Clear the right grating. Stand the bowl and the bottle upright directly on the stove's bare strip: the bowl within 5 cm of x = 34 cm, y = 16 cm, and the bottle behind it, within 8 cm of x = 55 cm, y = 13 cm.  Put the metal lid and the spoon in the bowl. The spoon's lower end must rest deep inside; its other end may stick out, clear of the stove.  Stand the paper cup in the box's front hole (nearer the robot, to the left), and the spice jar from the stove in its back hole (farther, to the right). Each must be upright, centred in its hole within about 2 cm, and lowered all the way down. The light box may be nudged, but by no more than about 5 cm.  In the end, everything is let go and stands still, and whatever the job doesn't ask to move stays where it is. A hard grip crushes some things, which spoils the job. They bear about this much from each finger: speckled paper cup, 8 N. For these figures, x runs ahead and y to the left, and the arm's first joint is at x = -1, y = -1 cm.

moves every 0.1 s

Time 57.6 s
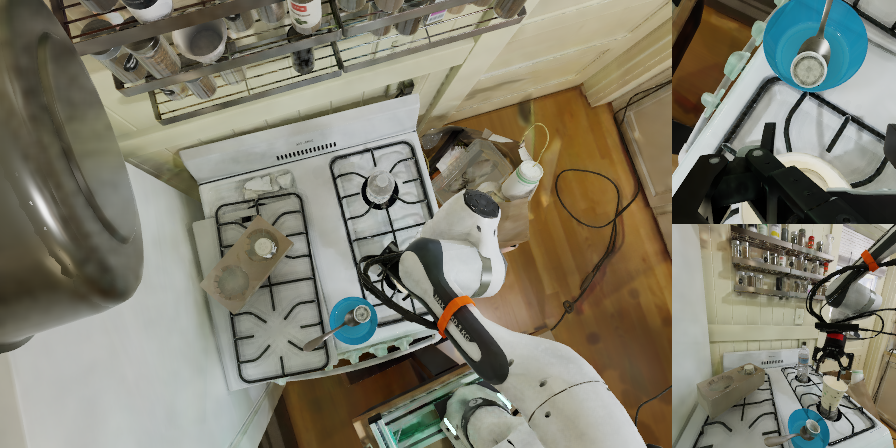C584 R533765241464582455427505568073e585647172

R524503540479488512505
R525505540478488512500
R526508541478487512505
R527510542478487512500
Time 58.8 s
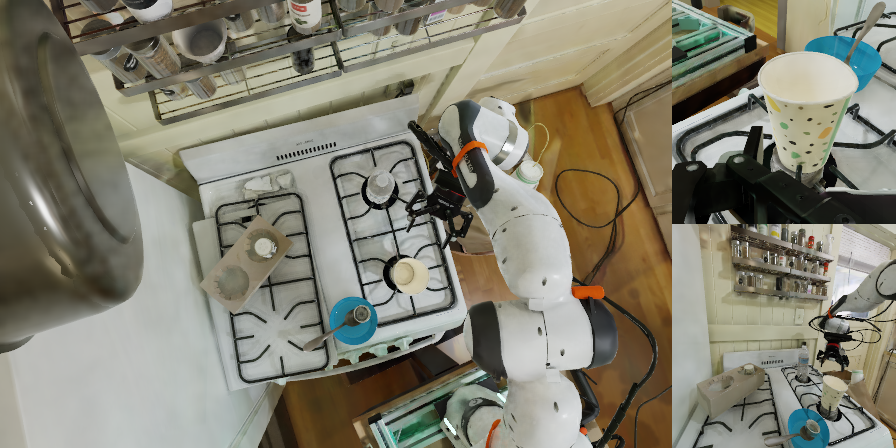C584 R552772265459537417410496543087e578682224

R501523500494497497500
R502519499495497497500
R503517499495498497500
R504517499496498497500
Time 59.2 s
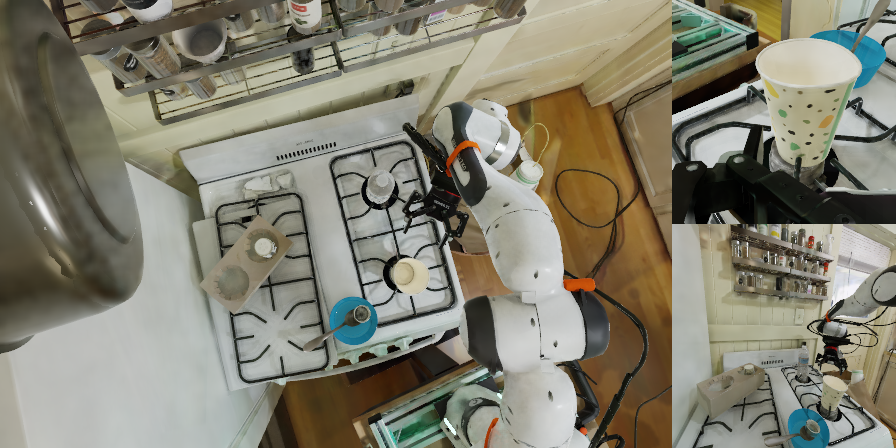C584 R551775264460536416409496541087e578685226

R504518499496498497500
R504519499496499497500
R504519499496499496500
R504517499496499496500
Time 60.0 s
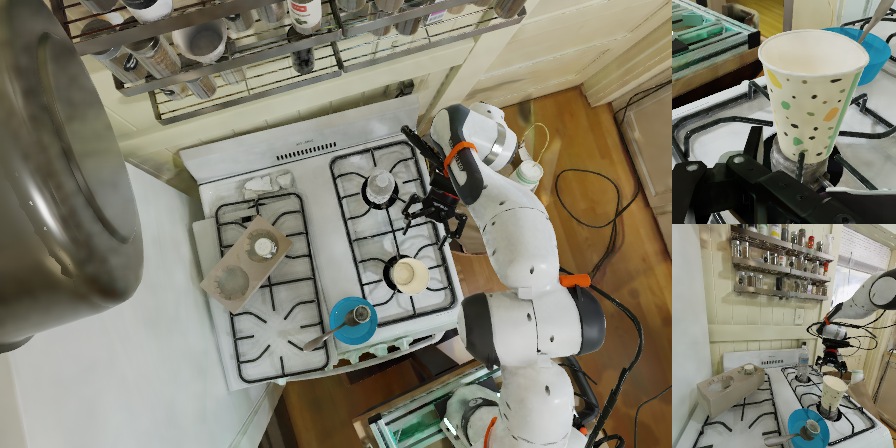C584 R551778264460534415409495541087e578688228

R504511501497499496500
R504510500497499496500
R504507500497499496500
R503503500498499496500
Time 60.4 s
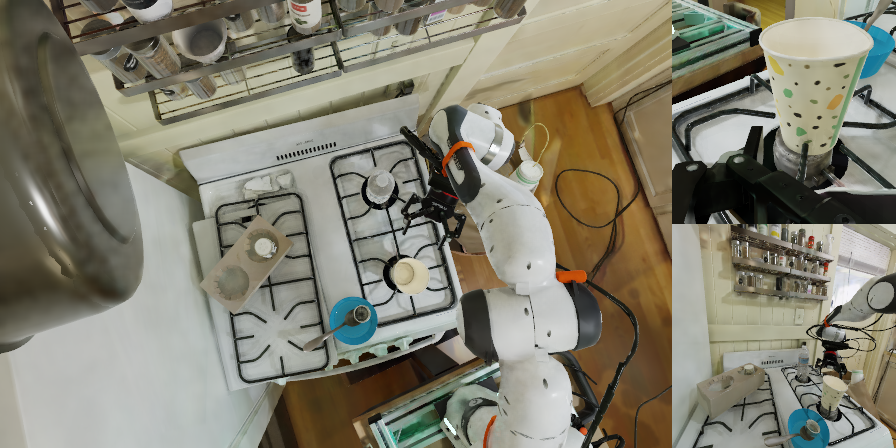C584 R552782264461533414409498541087e578690229

R502499500499499497500
R501496499
R501495499
R500496498
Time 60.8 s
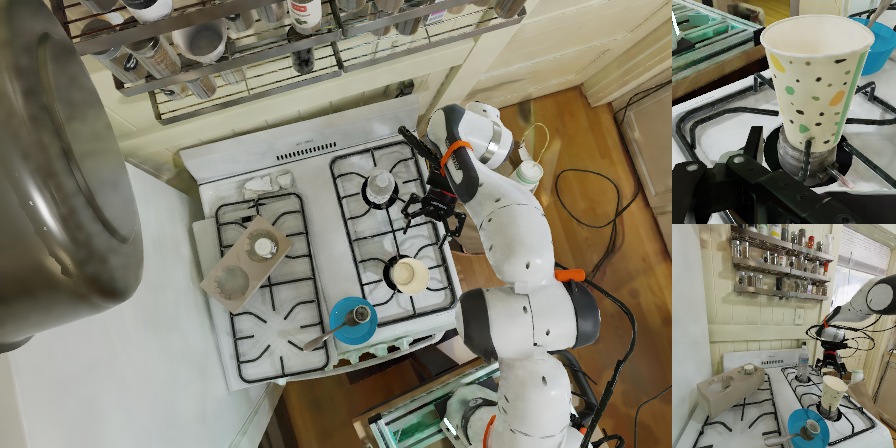C584 R552781265462534414408500540087e578691229

R500497498
R500498498
R500499498
R500499498
R500499498
R500499498
R494506494500492500500
R489514491500484500500
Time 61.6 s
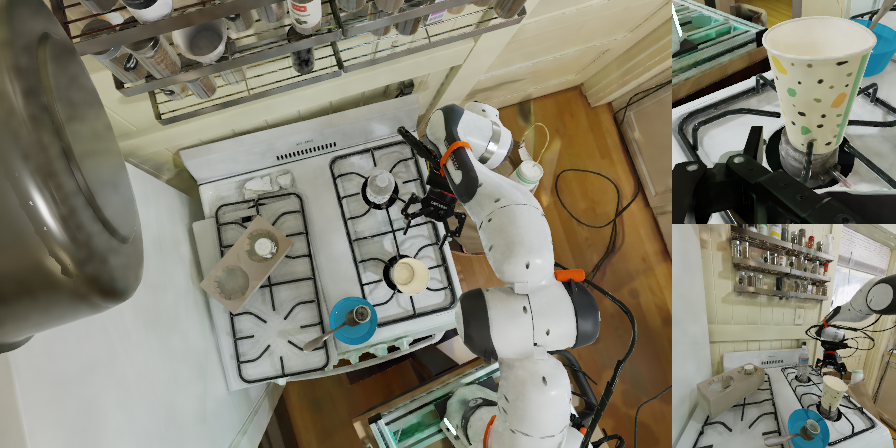C584 R552781264465533413407501538087e577691229

R483521485500477501500
R479527483501473501500
R482524474500480501500
R488519466500487502500
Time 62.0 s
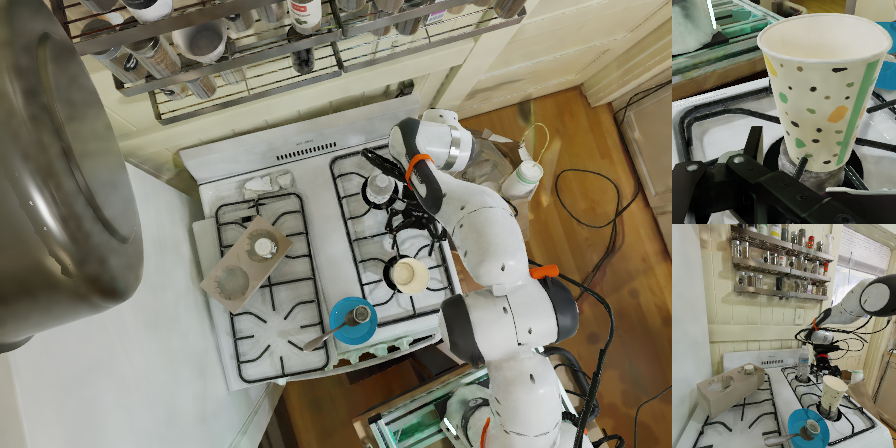C584 R546785257485533407401502517087e570693229

R495513470501494502500
R500510470502499503500
R501505469503500503500
R501503474503501502500
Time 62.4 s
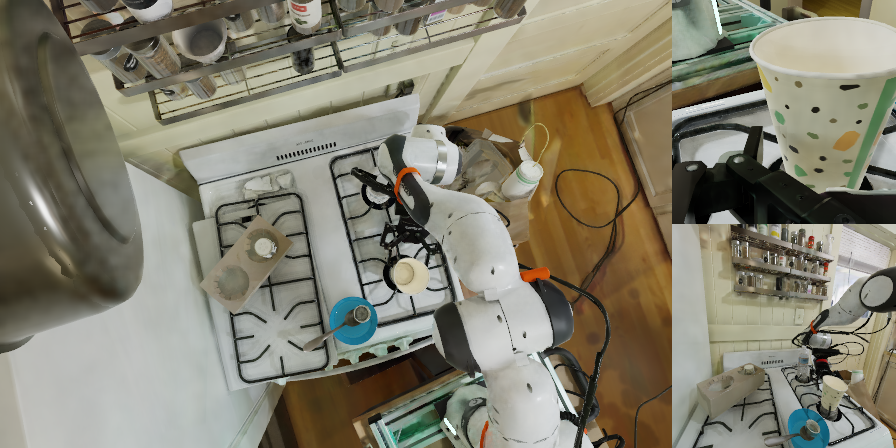C584 R545788248488531406401502514087e567690227

R499502478504500502500
R499503485504500502500
R499504490504500502500
R499506495504500502500
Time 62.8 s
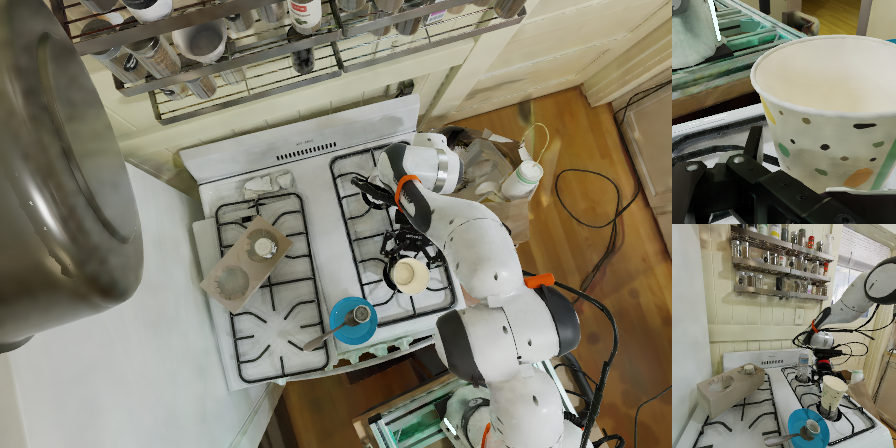C584 R545787244487531406401502514087e567686224

R500507497504500502500
R499507499503500502500
R499507500503500502500
R499505500503500502491
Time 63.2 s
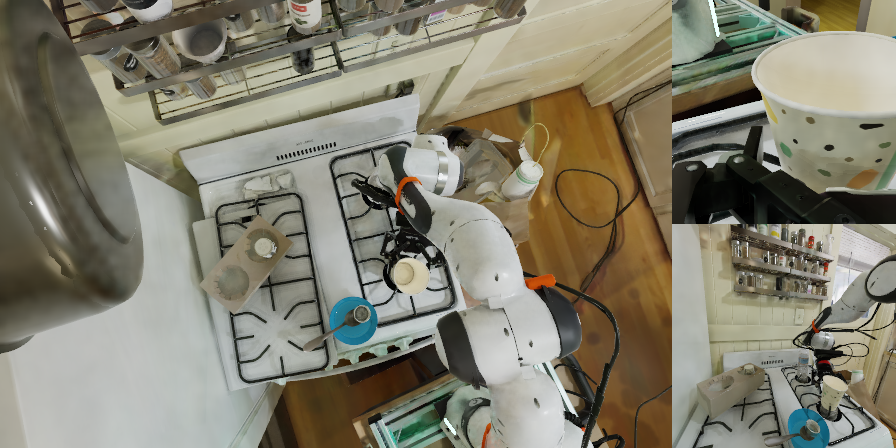C584 R545788243487532406401501514086e567685224

R499503500502500501491
R499501500501500501494
hold
hold
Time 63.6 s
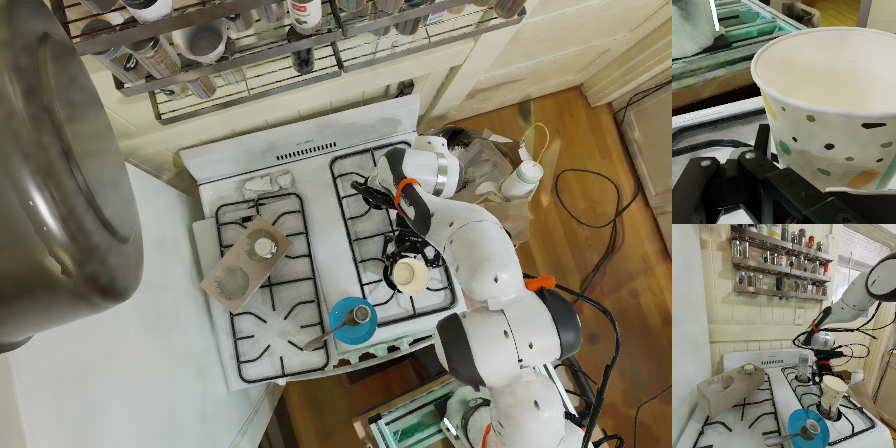C584 R545788243487533407401500514078e567684223

hold
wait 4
R499492500
R499484500
R500474500
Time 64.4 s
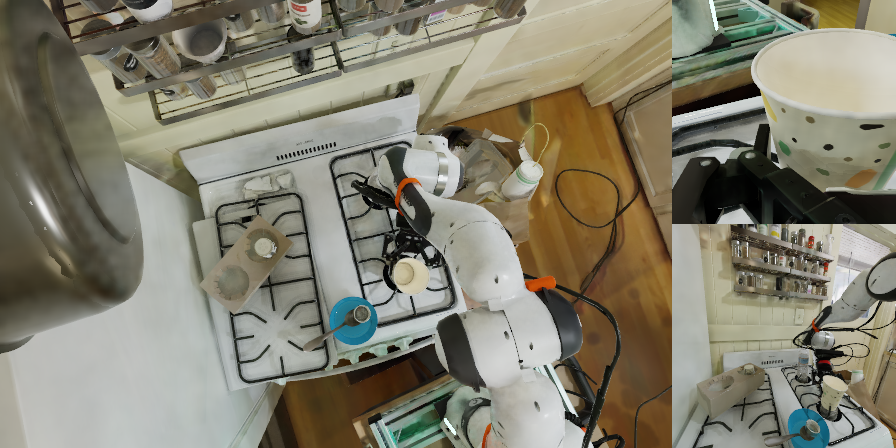C584 R545788244487534407401500514078e567684223

R500464499
R500444498
R499428497
R484426496498508498500
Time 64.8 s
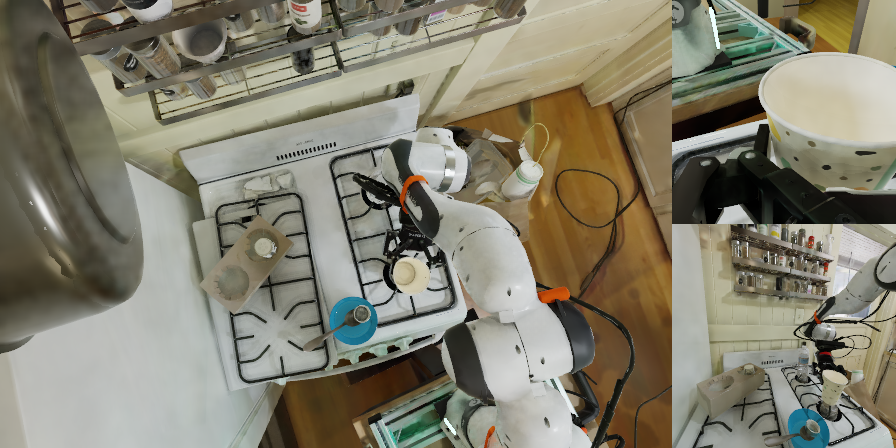C584 R544774244486534407401498514078e569677219

R470430495499516497500
R459448494498522497500
R456464492497524498500
R466481492497519498500
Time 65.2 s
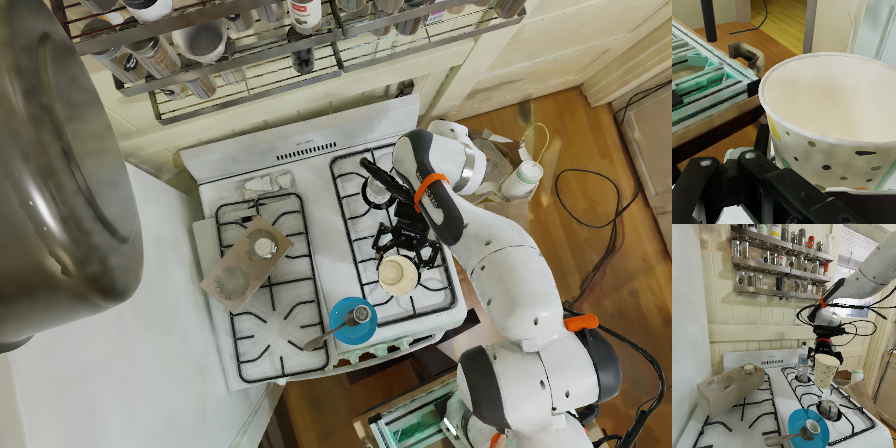C584 R532758245468534412406497533078e572668211

R464490493498520497500
R460493494498521497500
R466493495498518497500
R464490495498519497500
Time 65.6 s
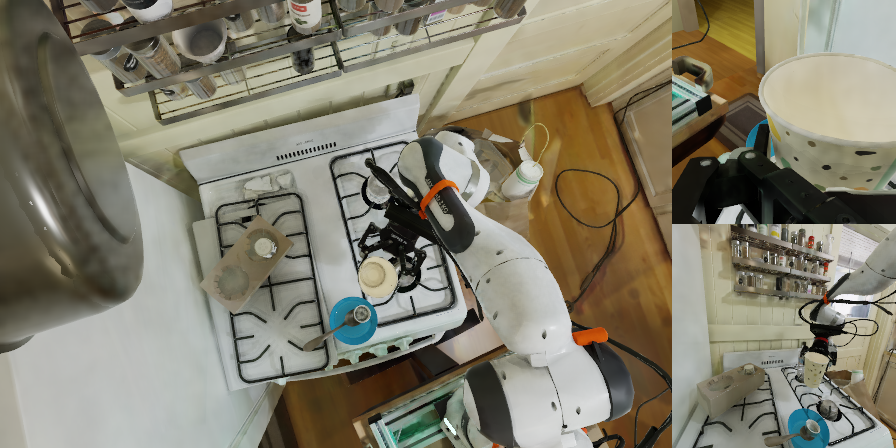C584 R520757244452533419414497550078e573664206

R461488496499522497500
R466489497499519497500
R464487496499520497500
R461486496498521497500
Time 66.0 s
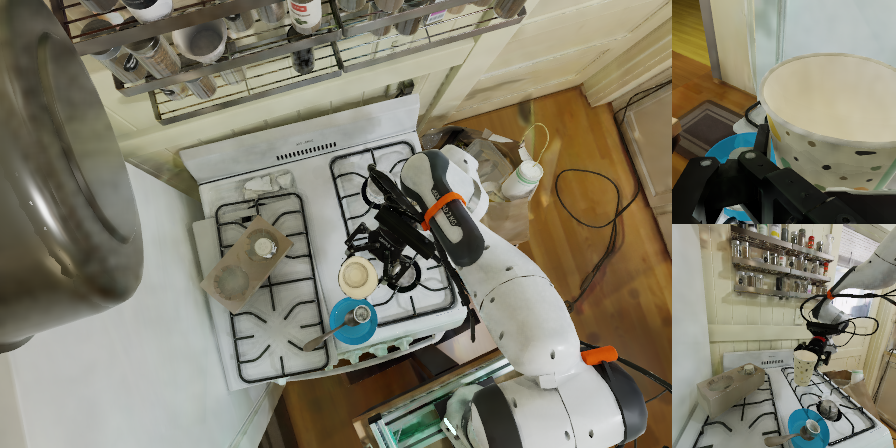C584 R509755244437533430425497566078e573659200

R467488496498518497500
R464488495498519497500
R460487495498521497500
R465488496498519498500
